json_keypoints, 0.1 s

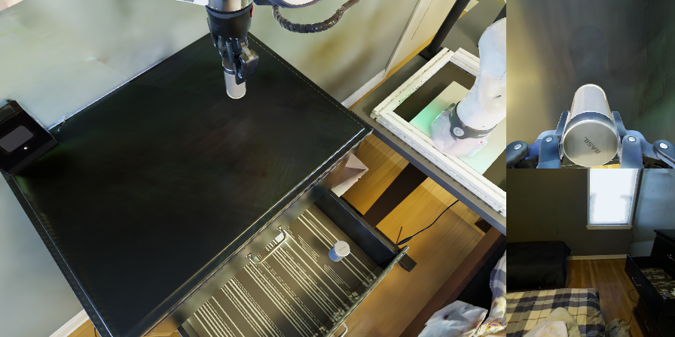R 548 -387 111, 0 0 -100, -14 -99 0, 44. Camera 831 -2 616, -29 -34 -89, -75 66 -1
{"arm": {"points": [548.4, -387.6, 230.5, 552.6, -355.7, 110.5, 543.9, -419.3, 110.5]}}

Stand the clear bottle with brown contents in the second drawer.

{"arm": {"points": [550.2, -352.2, 231.6, 551.7, -340.0, 111.6, 548.5, -363.9, 111.5]}}
